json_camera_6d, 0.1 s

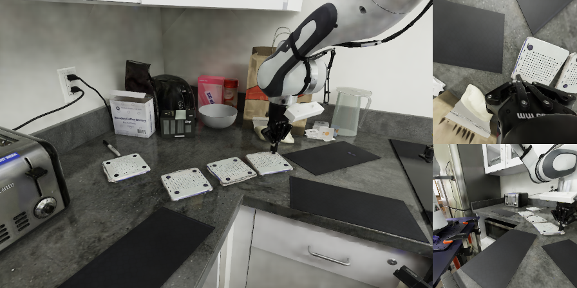R 197 15 874, -3 88 48, -82 25 -52, 0. Camera 447, 3 -89 -46
{"arm": {"position": [0.197, 0.015, 0.874], "rotation": [0.573, 0.407, -0.711, -0.819, 0.249, -0.517], "gripper": 0.000}}

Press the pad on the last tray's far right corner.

{"arm": {"position": [0.197, 0.020, 0.868], "rotation": [0.574, 0.393, -0.719, -0.818, 0.243, -0.521], "gripper": 0.000}}
